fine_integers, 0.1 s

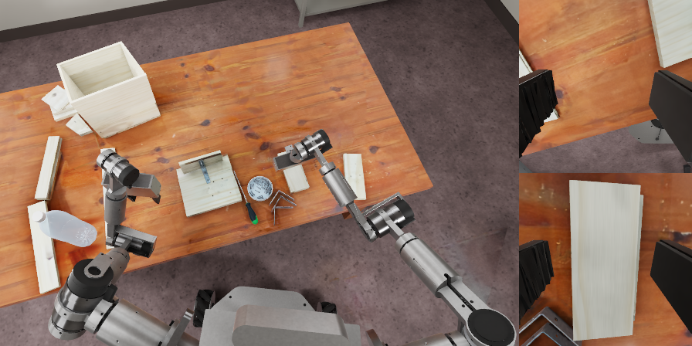R 554 -31 80, 30 1 -95, 39 -91 11, 72. L 343 449 157, -1 0 -100, 1 -100 0, 72. Camera 52 52 1172, 38 3 -92, 10 -100 1
55377,-3128,7987,29869,6346,4582,7200,34343,44896,15717,31407,141,-161,7183

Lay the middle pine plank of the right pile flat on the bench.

55373,-3071,7335,29911,6259,4405,7200,34343,44896,15717,31407,141,-161,7183
